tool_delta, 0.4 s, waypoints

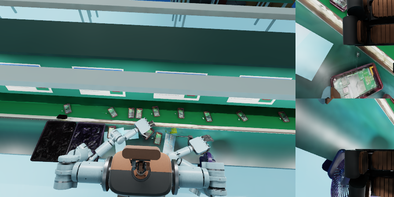R 416 1208 403, 3 100 -3, -100 3 1, 145, tips -79 -43 124, -126 -204 92, -101 -217 86, -14 -82 62, 5 -92 52. L 14 1290 553, -23 97 6, 49 6 87, 116, tips -78 57 118, -105 186 106, -80 199 102, -12 82 61, 8 92 53. Camera 1338, 2 82 57, 100 -3 0

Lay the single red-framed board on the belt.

Ri500500500l500500500 L492492502500502503504t500500500i500500500m500499500r500500500l500500500
